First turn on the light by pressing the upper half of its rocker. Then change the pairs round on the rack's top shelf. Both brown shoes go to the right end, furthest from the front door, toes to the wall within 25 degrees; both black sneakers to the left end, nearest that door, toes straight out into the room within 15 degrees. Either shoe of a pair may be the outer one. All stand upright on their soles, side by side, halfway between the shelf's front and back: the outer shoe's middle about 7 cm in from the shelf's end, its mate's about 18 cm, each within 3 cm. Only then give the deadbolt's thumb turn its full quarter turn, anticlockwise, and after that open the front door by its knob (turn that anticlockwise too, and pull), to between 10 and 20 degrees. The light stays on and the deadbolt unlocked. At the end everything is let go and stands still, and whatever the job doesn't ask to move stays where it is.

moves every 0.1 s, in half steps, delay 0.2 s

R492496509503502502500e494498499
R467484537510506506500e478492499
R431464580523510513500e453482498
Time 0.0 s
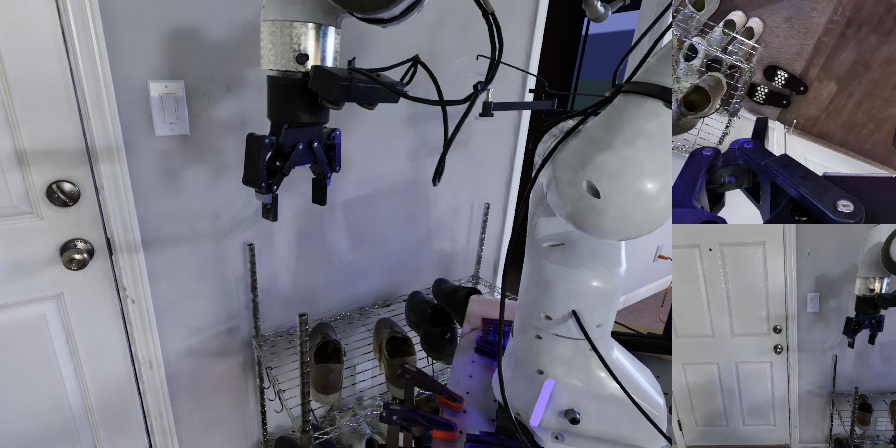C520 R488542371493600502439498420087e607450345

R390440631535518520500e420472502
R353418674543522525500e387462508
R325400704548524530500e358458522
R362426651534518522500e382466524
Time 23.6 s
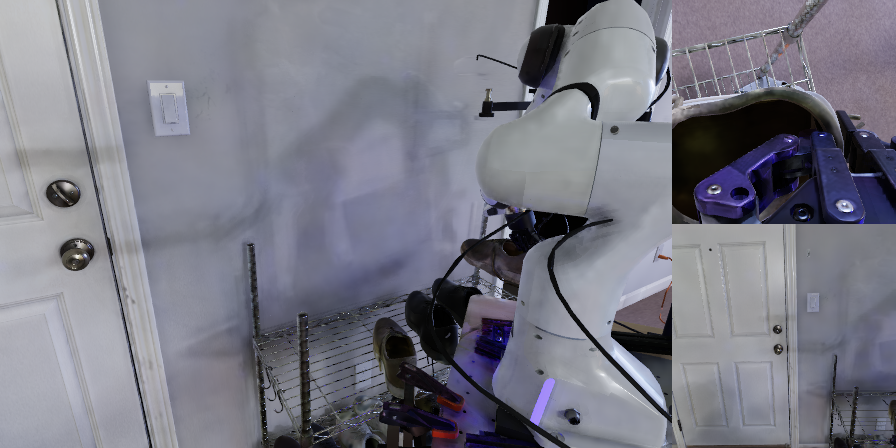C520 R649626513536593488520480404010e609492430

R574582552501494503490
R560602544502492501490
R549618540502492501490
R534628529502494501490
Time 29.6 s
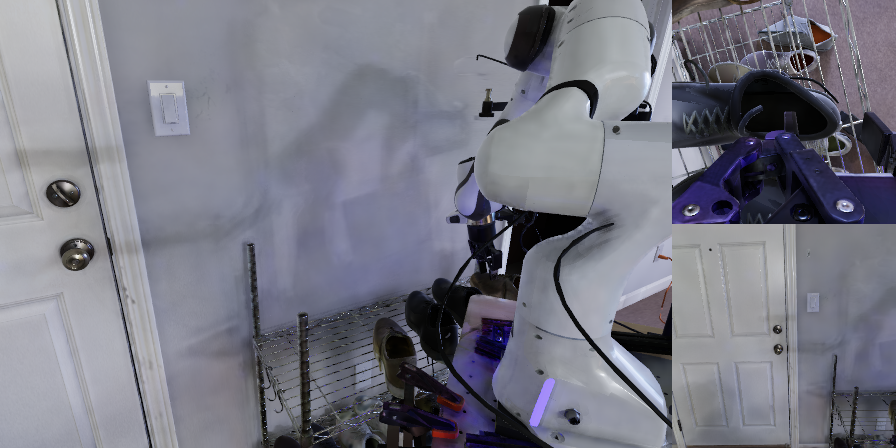C520 R612633505523597496519492402050e601484429

R468476463501496498500
R470476464
R472476465
R473476466
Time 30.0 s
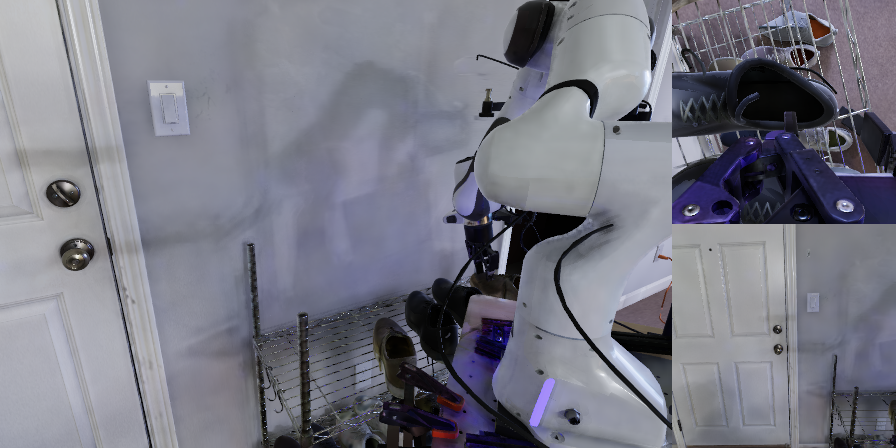C520 R608632503522597497518493402050e600482429

R479476469
R484478472
R487478474
R489480475
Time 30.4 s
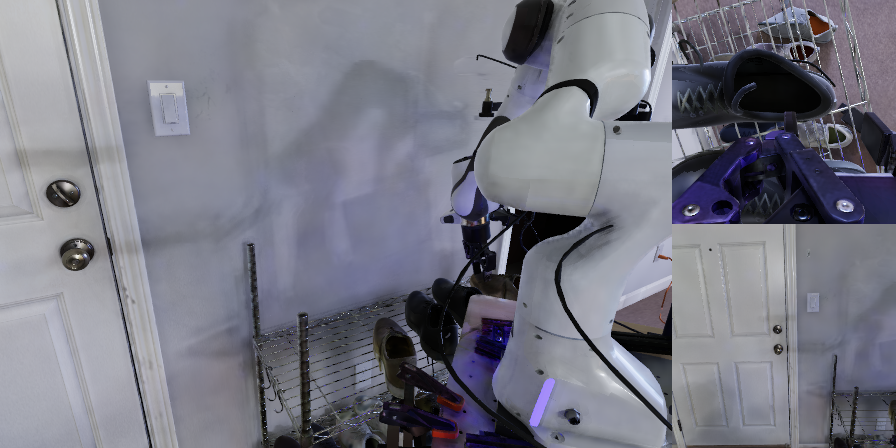C520 R606632502522598497518493402050e599481428

R491480476
R491480476
R491482476
R493486480
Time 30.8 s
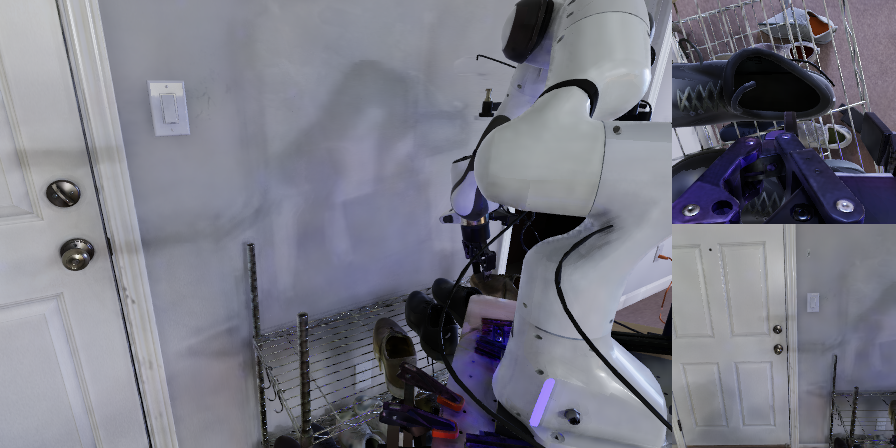C520 R606631502522597497519493402050e599481428

R496492486
R500498493
hold
R502506501
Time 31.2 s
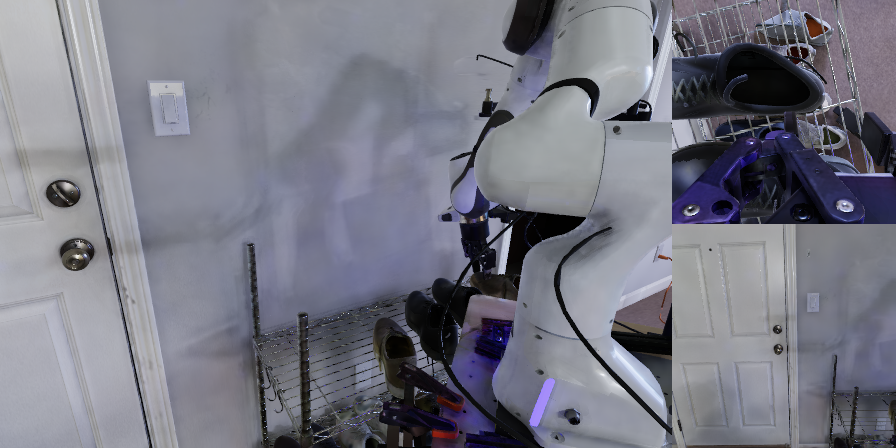C520 R605629499524597497520492402050e598478426

R502506504
R501506505
R499506506
R497506505
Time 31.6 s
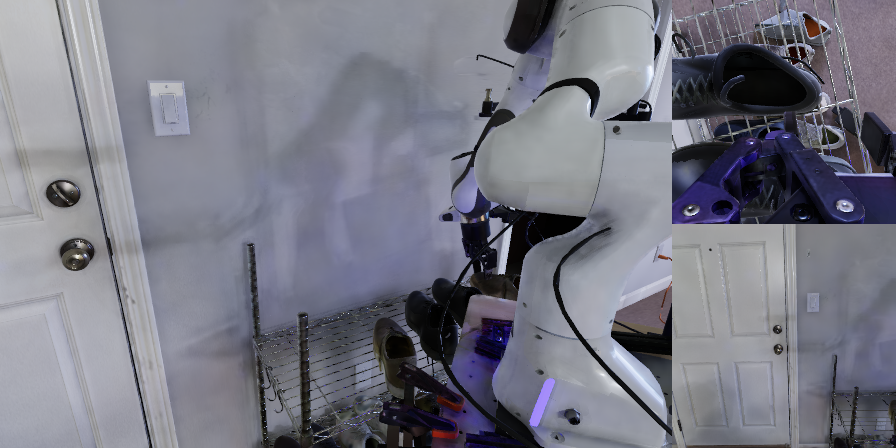C520 R605629499523597497520492402050e598477426

R497506505
R500506504
R500506504
R501506505
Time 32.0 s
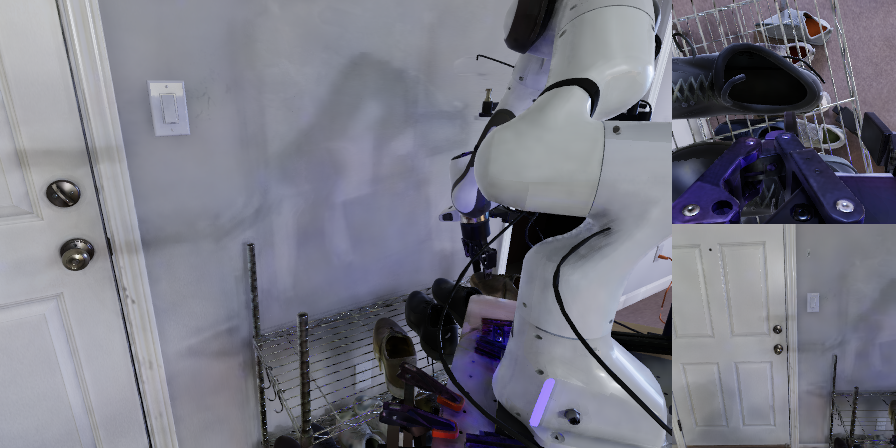C520 R605629499523597497520492402050e598477426

R501504505
R501502505
R502502504
hold
hold
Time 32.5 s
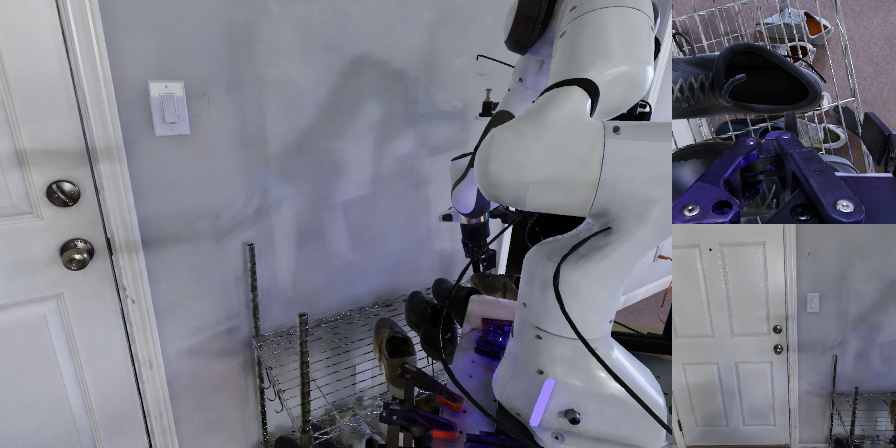C520 R605629499523597497520493402050e599478426

hold
hold
R505528496493502500500
R509556496485504498500
R514584492477506496500
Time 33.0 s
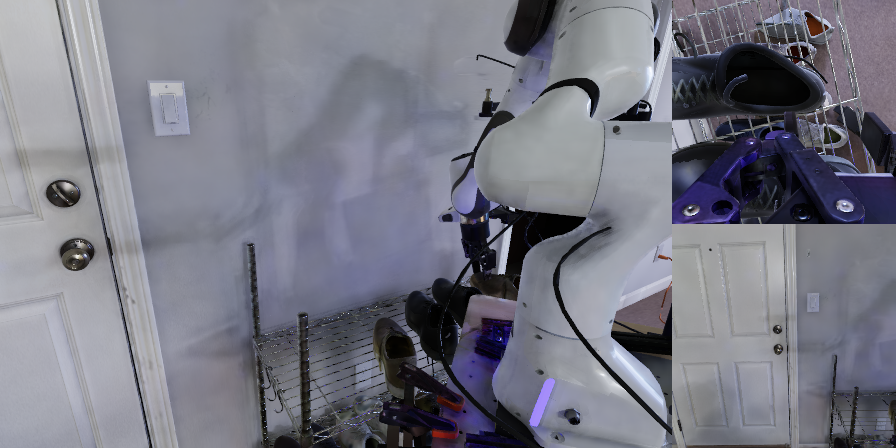C520 R605630500523597497520493402050e599479427

R517600491472506496500
R514606492470506496500
R513602494468506495500
R509574496475504495500
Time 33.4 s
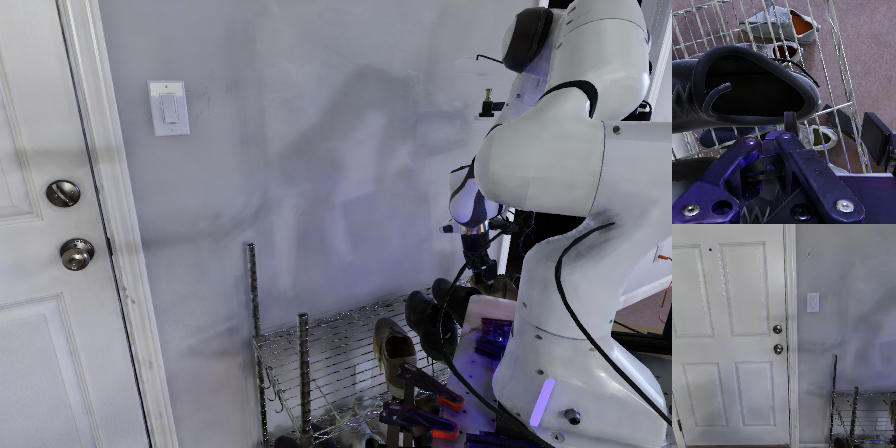C520 R608642497524596487516483403050e601488432

R510562499481502496500
R511552497486500496500
R513544494488500497500
R512538491489500498500
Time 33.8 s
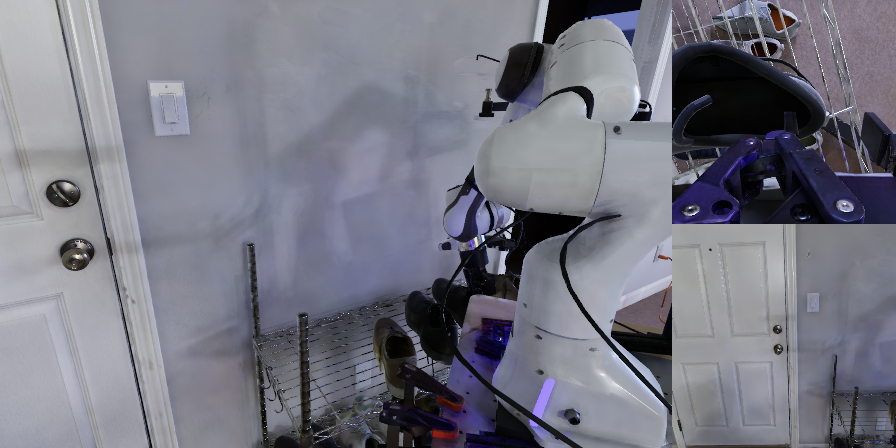C520 R609652497524595479514475404050e601499436

R510532490490498497500
R508526491492498498500
R505520491492498498500
R504516493494498499500
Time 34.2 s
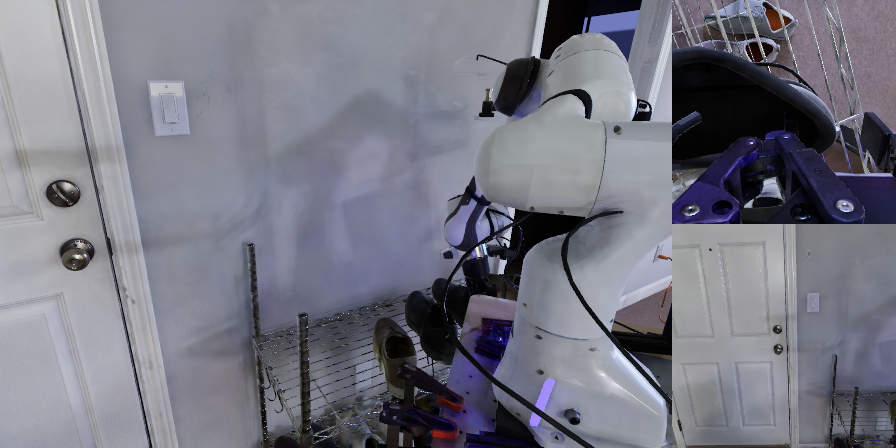C520 R611659495524594477513473405050e602505438

R505514496495498497500
R506514494495498497500
R505512496495496497500
R504508498495496497500
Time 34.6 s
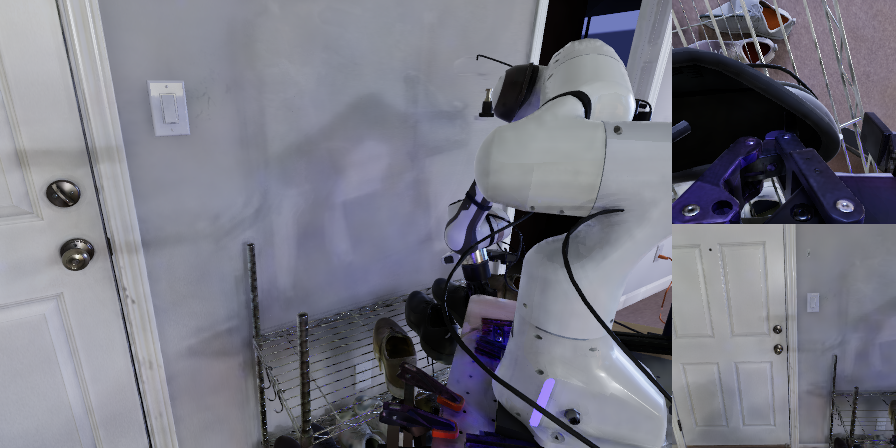C520 R611662494524594476513472405050e602508438

hold
hold
hold
hold
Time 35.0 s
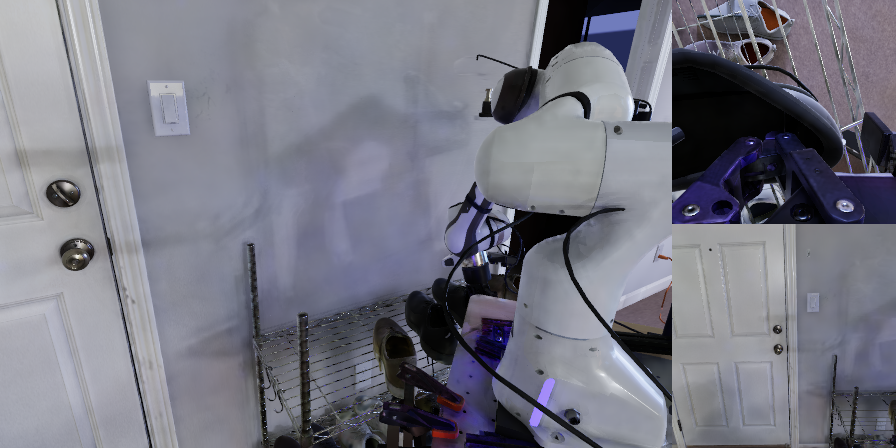C520 R612663494525594476513472405050e602509438

hold
R498498496
R498498496
R500498496
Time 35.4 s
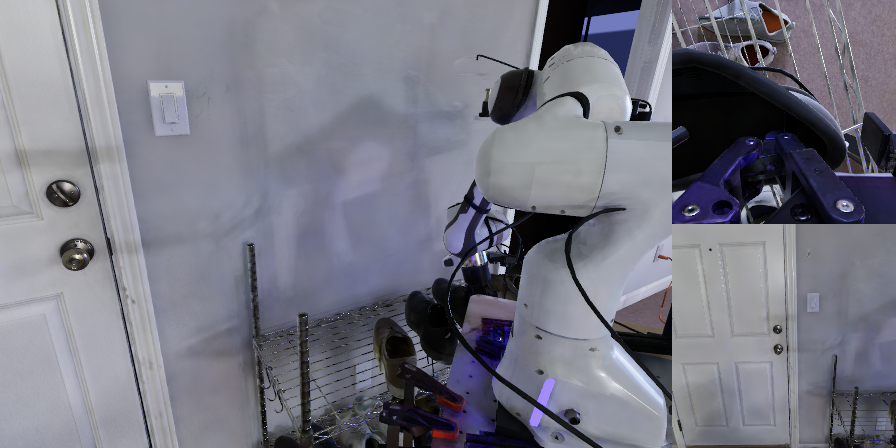C520 R612663495526593475515471405050e601509439

R502498497
hold
hold
hold
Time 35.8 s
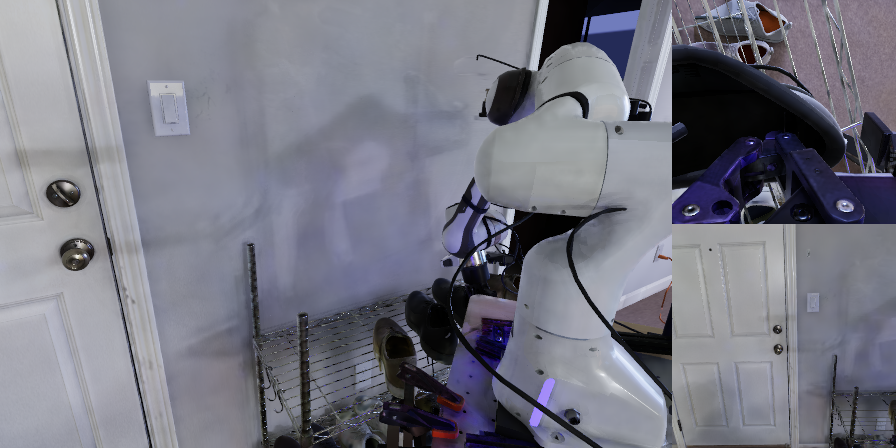C520 R612663494526593474514470406050e600509439

hold
hold
R498498499501502503460
R498498499501502503460
R500498500502500501460
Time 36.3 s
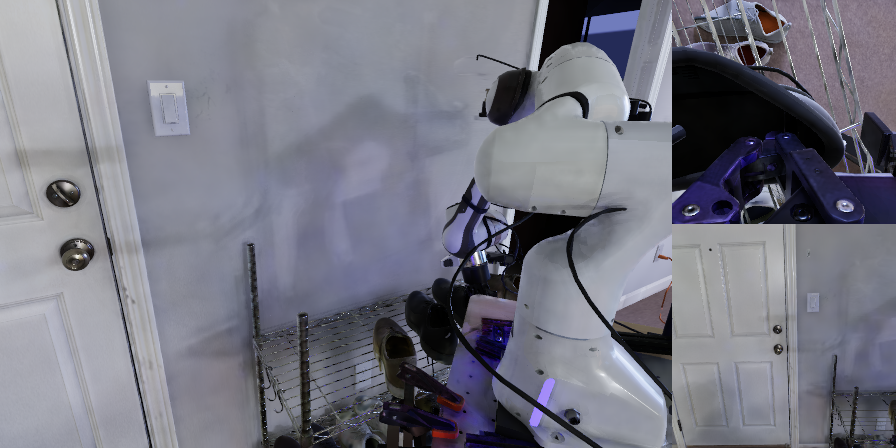C520 R612663494526593474514470406046e600509439

R500498500502500501463
R497496501502500501473
R497496501502500501482
R497496501502500501484
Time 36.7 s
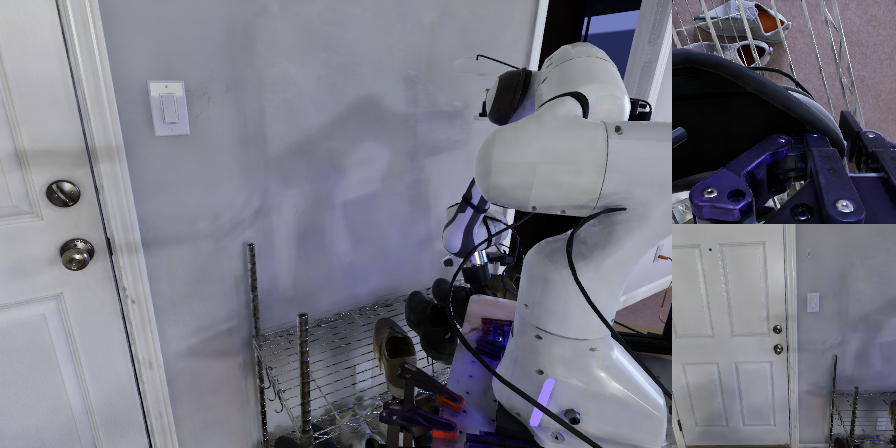C520 R612663494526593474514470406016e600509439

R497496501502500501484
R497474501502500501484
R497452501
R497414501
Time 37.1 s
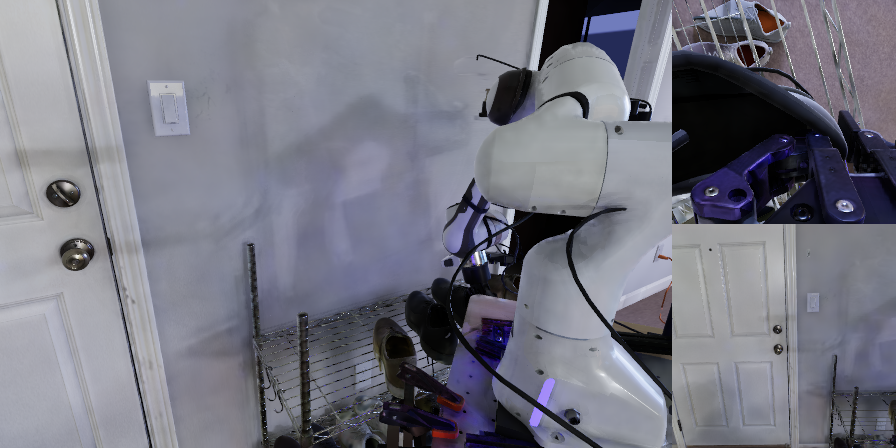C520 R612663494526593474514470406015e600508439

R500382500
R502358497
R503344490
R502342485
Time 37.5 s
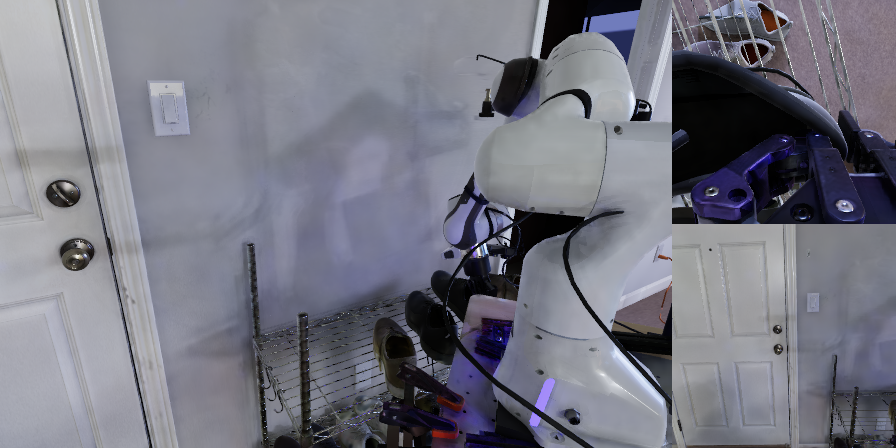C520 R612653496525594476514472405015e601501436

R499344481
R499386481
R499426481
R499462481
